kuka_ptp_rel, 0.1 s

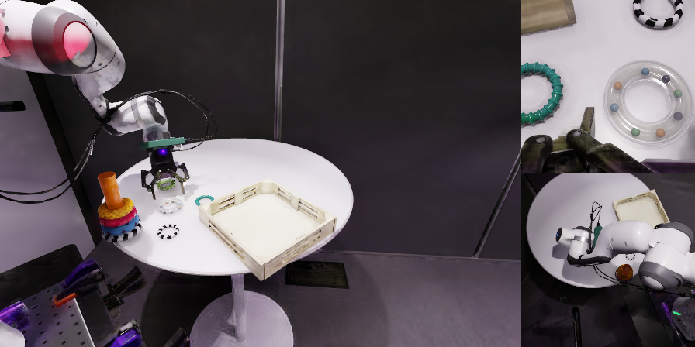R joints 31 52 9 -85 -27 98 -17, 480 262 30, -23 -62 -75, -94 35 0, 88. Camera 180 -485 528, 61 63 -48, 72 -69 0

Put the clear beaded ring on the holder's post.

PTP_REL {A1 -0.05, A2 -0.01, A3 0.07, A4 -0.03, A5 -0.03, A6 0.00, A7 0.03}
